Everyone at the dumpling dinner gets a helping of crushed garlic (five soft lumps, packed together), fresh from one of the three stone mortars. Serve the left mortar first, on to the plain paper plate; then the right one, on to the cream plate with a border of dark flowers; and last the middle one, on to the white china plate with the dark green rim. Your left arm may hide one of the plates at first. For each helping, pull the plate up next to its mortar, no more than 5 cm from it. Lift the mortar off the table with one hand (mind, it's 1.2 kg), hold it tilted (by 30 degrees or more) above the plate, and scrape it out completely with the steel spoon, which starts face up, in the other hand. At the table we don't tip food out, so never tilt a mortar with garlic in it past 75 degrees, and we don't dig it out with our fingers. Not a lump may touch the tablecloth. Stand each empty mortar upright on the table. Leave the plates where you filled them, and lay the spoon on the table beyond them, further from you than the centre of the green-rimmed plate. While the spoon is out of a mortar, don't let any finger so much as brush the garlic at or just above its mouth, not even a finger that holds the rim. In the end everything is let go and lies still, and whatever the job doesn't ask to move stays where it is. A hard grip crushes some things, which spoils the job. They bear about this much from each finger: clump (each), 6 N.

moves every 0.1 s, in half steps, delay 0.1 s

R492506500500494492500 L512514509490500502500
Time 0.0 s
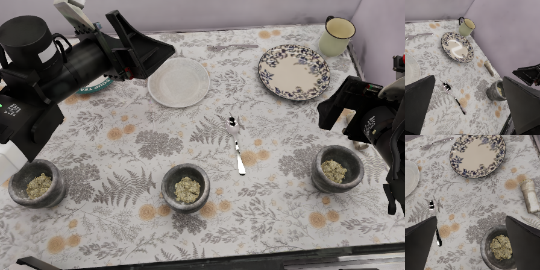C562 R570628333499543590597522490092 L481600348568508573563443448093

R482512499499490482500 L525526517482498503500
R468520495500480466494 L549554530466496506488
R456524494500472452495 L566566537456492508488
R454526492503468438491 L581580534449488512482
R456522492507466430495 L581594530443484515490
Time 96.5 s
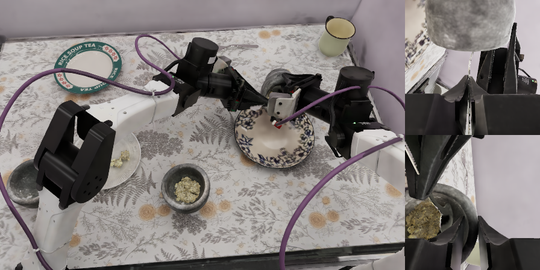C562 R547648367433531567503411545017 L540650353593537510529414542002

R497448516524500501490 L496500506496500502499
R499450516524500501490 L496504506490500502499
R501450516524500501490 L496506508480500505499
R499450516524500501490 L496510508472502507499
R497450516524500501490 L494510508466502508499
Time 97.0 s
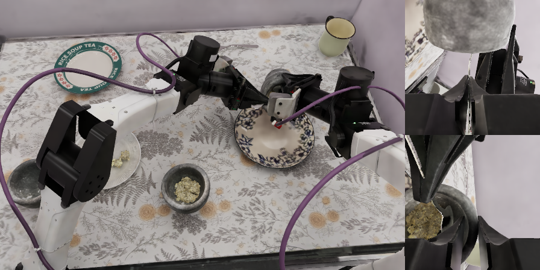C562 R547648367433531567503411545017 L541649354592538507531417547002

R499450516524500501490 L490514510461502512499
R499450516524500501490 L488518507459502514499
R501450516524500501490 L486520507457500516499
R499450516524500501490 L486524505457500518499
R499450516524500501490 L486526503455500520499
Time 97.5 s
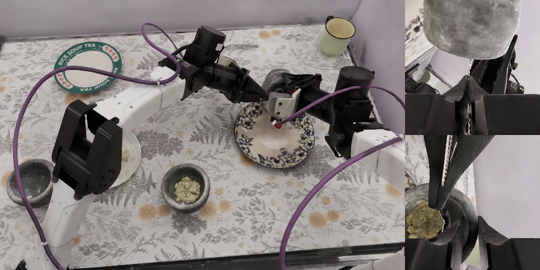C562 R547648367433531567503411545017 L542649355590542496536429560002

R497450516524500501490 L486526499457500520499
R499450516524500501490 L484530497457498520499
R499450516524500501490 L482534491463498520499
R501450516524500501490 L481534487467498517499
R499450516524500501490 L483530483475498515499
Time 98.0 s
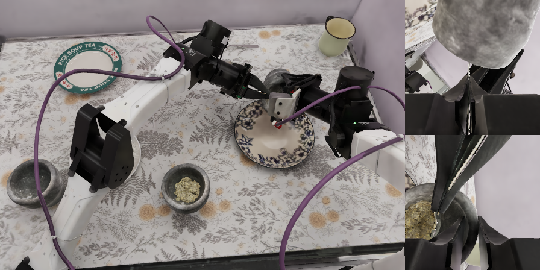C562 R547648367433531567503411545017 L543650355587548488541443571002

R499450516524500501490 L485526481479500511499
R497450516524500501490 L485524475481500511499
R499450516524500501490 L487522471483500511499
R499450516526500501490 L488520463483500511499
R499446518528500501490 L488512463485500513499
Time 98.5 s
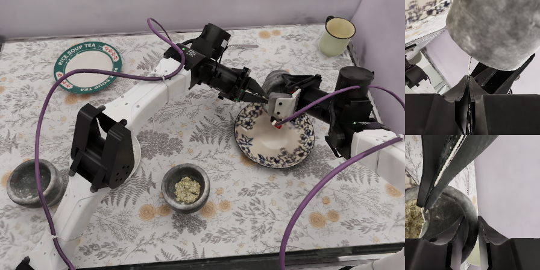C562 R547649367433532567504412547017 L542651352586548483543448574002

R499442520530500501490 L486504463487500513499
R499442520530500499490 L488498457487500513499
R499442520530500499490 L486492451487500513499
R499442520530500499490 L484486449489500514499
R501442520530500499490 L478480455491500512499
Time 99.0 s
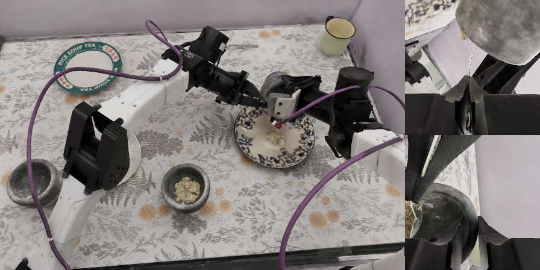C562 R547649367433532566504412547017 L540650349585549482544451575002

R501444522530502499490 L470474461494498510499
R501446522530500499490 L457468466506494502499
R501450522528500499490 L449462472518492497499
R503450522528502499490 L451458482528490491499
R499452522526502501490 L460448498539490486499
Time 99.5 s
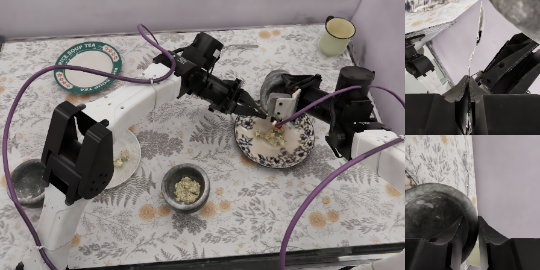C562 R547648367433531567503411545017 L534649341584551482545453576002

R499454520526502501490 L473450511535492486499
R501454520524502501490 L483458513527494489499
R503456518524502501490 L492468510520498493499
R501458518522500501490 L492478504514498497499
R499458518522500501490 L490480502512498497499
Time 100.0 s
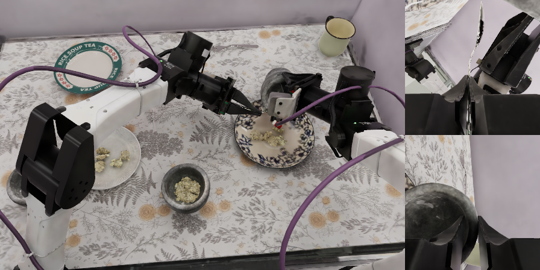C562 R547648367433531568503410544017 L532645342587548490540443571002

R497456516522500501490 L490480502510498496499
R497458516522500501490 L490480500510498496499
R499458518522500501490 L494480502508498498499
R501456518522500501490 L496488502
R499456516522500501490
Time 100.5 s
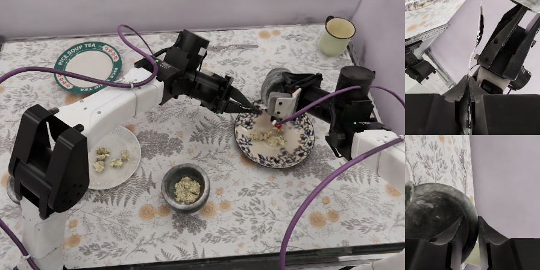C562 R547648367433531568503410544017 L531641342588548493539438568002

R497456516522500501490 L500506500
R497456516522500501490 L500508500
R499456516524500501490 L500506500
R501456516522500503490 L500506500
R499458516522500503490 L500506500
R497458516522500501490 L500506500
R495456516522498501490 L500506500
R499458516522500501490 L500506500
R499458516522500503490 L500506500
R499460516522500501490 L500506500
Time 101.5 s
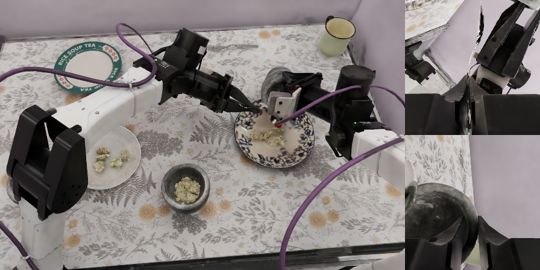C562 R547647367433531568503410544017 L531641342588548493539438568002

R497460514522500501490 L500506500
R499460514522500501490 L500506500
R499460514522500501490 L500506500
R499460516522500501490 L500506500
R499460514522500501490 L500504500
R499460514522500501490 L490500498
R499460514522500501490 L480496493
R503460512514500503490 L468494493500500500499
R506460508506502502490 L460488490504500500499
R516462493490506504490 L458476492514498497499
R523462477476510507490 L460464494522496495499
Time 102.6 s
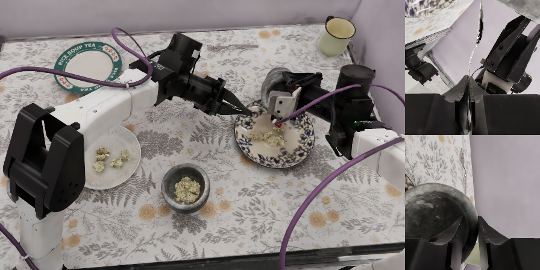C562 R548648367434535566504413549017 L525646342586550494539441571002

R538462450464516508490 L466468504532492493499
R551460428456522510490 L475474521542488494499
R560466411456526510490 L482486537552482494499
R561478397453528512490 L488492552558476495499
R559498385453528512490 L489488558562472493499
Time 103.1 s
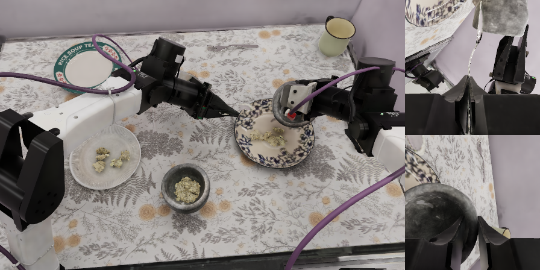C562 R556642356440547565513425565017 L519648344586551508535431564002

R556514376453526514490 L489476564564470491499
R552530374453526516490 L485462565567468487499
R550542370455526518490 L481450565569466485499
R548560368453526520490 L475438561569464485499
R544580364451524522490 L471430559569464483499
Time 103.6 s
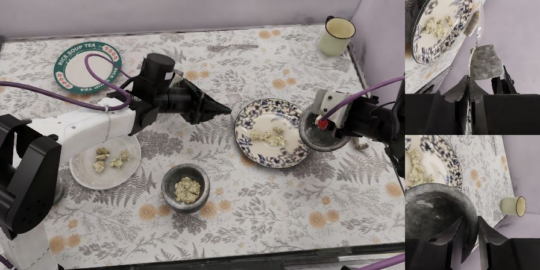C562 R569636337451553569527434570017 L515653351582545535526416548002

R532594371449520526490 L466420553569462481499
R519600379449516530490 L462412548569462481499
R500596402455508530490 L456408542565460479499
R486588421461502532490 L452400536563460479499
R470582445467496533490 L451396528559462477499
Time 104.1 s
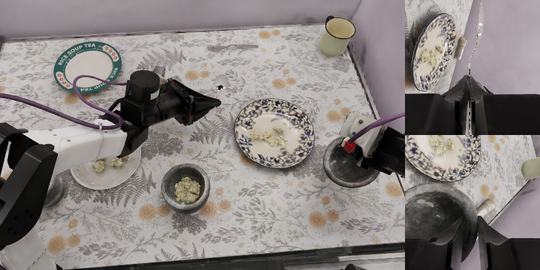C562 R580644321461563568541446573017 L508650356574526562513404525002

R464578458469492533490 L449396522557464477499
R461576466471492533490 L453400518551470478499
R461576468471492533490 L457406512547472480499
R461580470470494535490 L469416511537480484499
R463580470468494535490 L480424507531486487499
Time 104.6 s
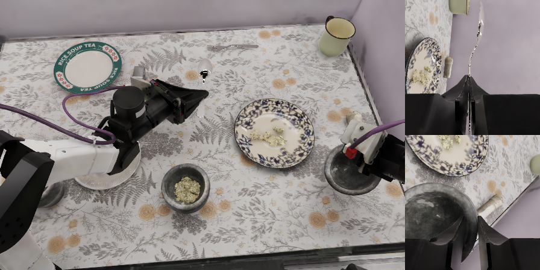C562 R580647320460564566541448575017 L501644358565510575505401509002

R463572472473494533490 L490432506525492489499
R465562472475494533490 L492442504520494491499
R463558472477494531490 L492448502518494493499
R463558470475496531490 L492450502516494493499
R461558470475496531490 L494456502514496493499
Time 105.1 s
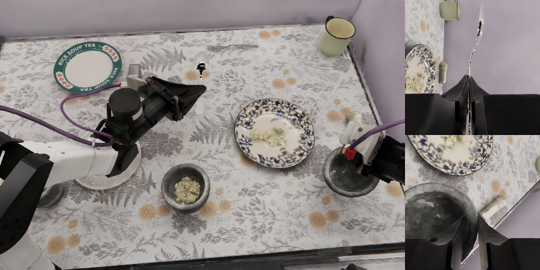C562 R580649320459565564541451576017 L500639359563503577502400503002

R463554470475496531490 L496470500510496494499
R467538475481496527490 L498490500
R473514481489498522490
R479500487495498514490 L502506498
R482496489496498510490 L502508498
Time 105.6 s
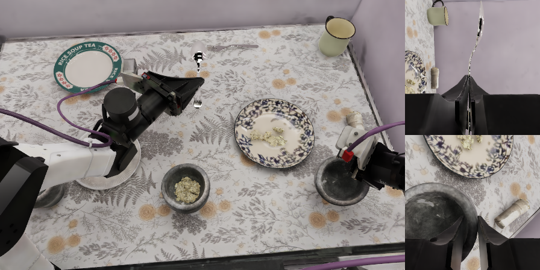C562 R577655318452565559545461580017 L500635359562498579500400498002

R486498489496498508490 L502506498
R490500490 L502506498
R494498494 L504506498
L504506498
L502506498
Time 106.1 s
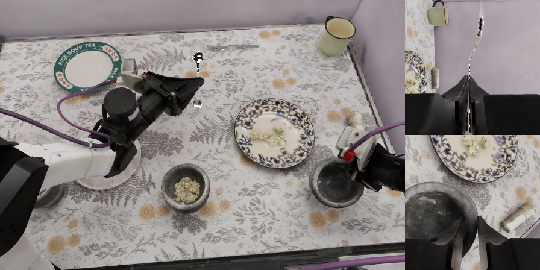C562 R576656316449565557546464582017 L500636359562499579500400498002

L500506500
R502496502 L500506500
R502496502 L502504500
R502496502 L502504500
R502496502 L502504500
R502496502 L502504500
R502496502
R502496502
R502496502
R502496502
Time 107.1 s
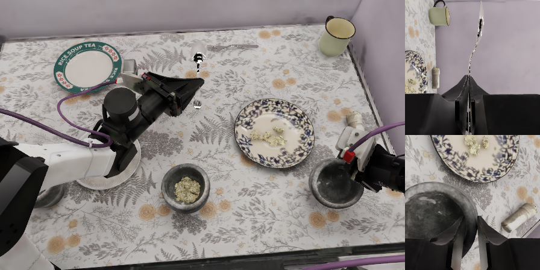C562 R576656316449565557546465582017 L500636359562499579500400499002

R500496502
R500496502
R502502504
R502508504500500500490
R504518508496500502490
R506528510494500504490
R509540516486500507490
R511546521482500509490
R513544527477500513490
R515534531475500515490
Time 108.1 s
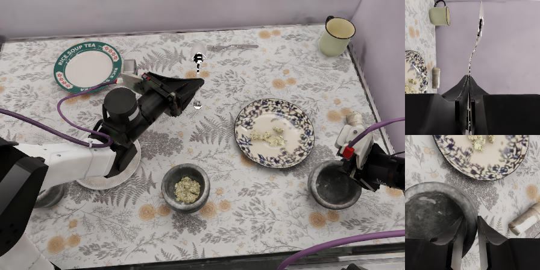C562 R577661318446567551547473584017 L500636359562500579500400499002

R517538529469500517490
R517546519463500518490
R512550505457500518490
R506556492455500520490
R499556478455500518490
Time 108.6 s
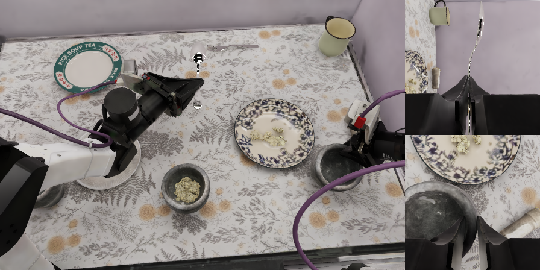C562 R581663329440566545549487586016 L500636359562500579500400499002

R495554470457500516490
R492552460462498510490
R490548456466498506490
R488546451468498505490
R488546451470498505490
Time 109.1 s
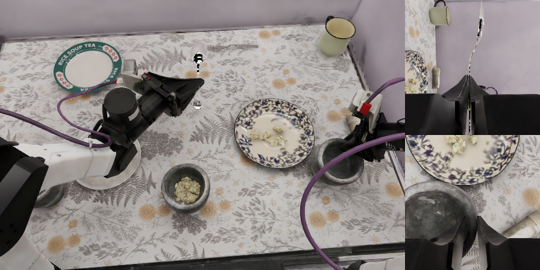C562 R582664332437566541549494587016 L500636359562500579500400499002

R488546451470498505525
R488546451470500505525
R488546451470500505523
R492546450468500501500
R496542454472500499500
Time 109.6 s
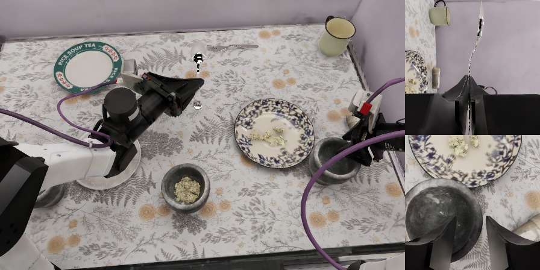C562 R581665331434564539549498587040 L500636359562500579500400499002

R500534460478500495500
R500530464480502495500
R500514466482502495500
R501492476486502497500
R503450488492502498500
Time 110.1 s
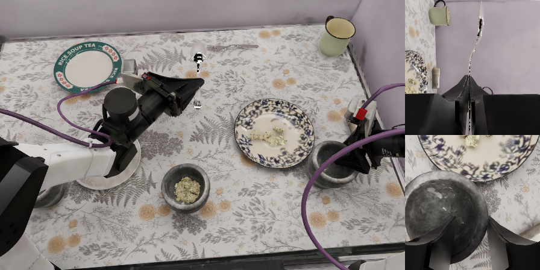C562 R580668326434567533548504588040 L500636359562499579500400499002

R504414498
R499392512494506490500
R493384526495512482500
R474420549490534463500
R453452572486554451500
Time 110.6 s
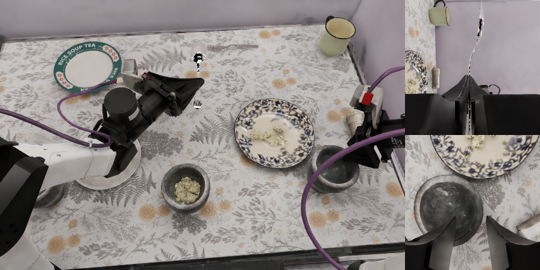C562 R579657326439574527552511585040 L500636359562499579500400499002

R427472601500586454500
R420474635524612459500
R407460646549632484500
R393444649570640509500
R382422639586636540500
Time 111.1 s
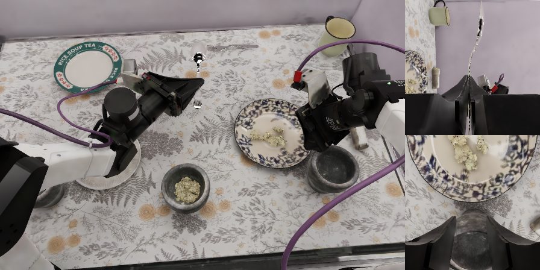C562 R556662336479587544588497548040 L500636359562499579500400499002

R372402630597630562500
R369382610600616587500
R372366596604606603500
R379356571599594619500
R384348551596584628500
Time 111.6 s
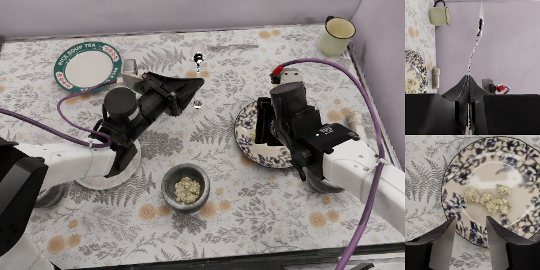C562 R534662342491563577599516499040 L500636359562499579500400499002

R397338529590574638500
R407332510586566646500
R428330491579558654500
R445330476573552659500
R457338470565544655500
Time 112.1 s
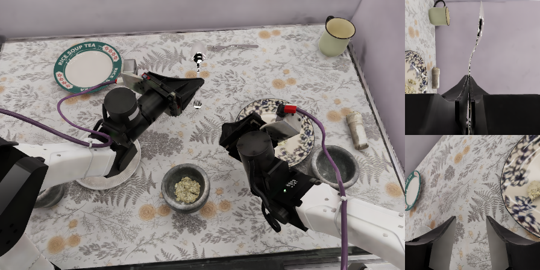C562 R515653336492525596560578484040 L500636359562499579500400499002

R463348466557538649500
R451370482547530620500
R438398491536522594500
R440414503529518567500
R439410511526514553500
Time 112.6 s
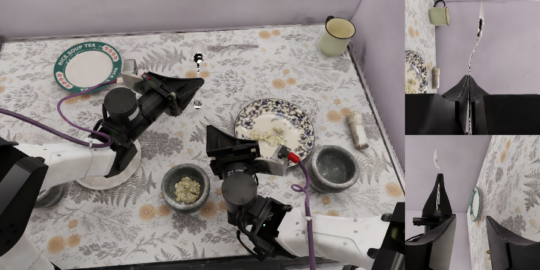C562 R504649332496508600520598492040 L500636359562499579500400499002

R461404512524512547500
R480410509520510539500
R492420506518508535500
R492426504517506531500
R490426504517504531500
